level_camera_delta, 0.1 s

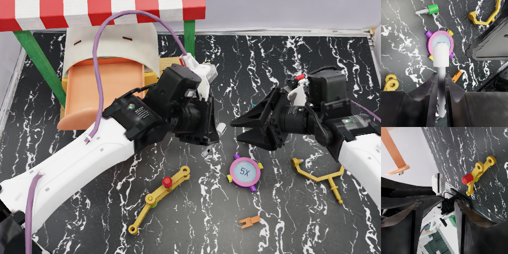R 112 655 321, -78 53 34, 42 84 -35, 42. L 50 661 309, 61 71 35, 78 -49 -38, 9. Camera 853, 0 90 44, 100 0 0

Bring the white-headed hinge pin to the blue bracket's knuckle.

R500500500500500500499 L506499498500501499491
